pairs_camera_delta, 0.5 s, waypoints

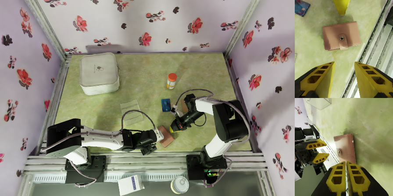R 134 176 965, -67 62 42, 61 14 78, 0. L 22 235 935, 47 21 86, 46 77 -44, 42. Camera 972, 0 -50 -87

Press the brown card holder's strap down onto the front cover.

R: position x=-2 y=-9 z=-15 rotation rx=+0.0 ry=-1.4 rz=+0.8 | L: position x=+16 y=-22 z=-24 rotation rx=+2.2 ry=+3.9 rz=-2.5 grip=+1
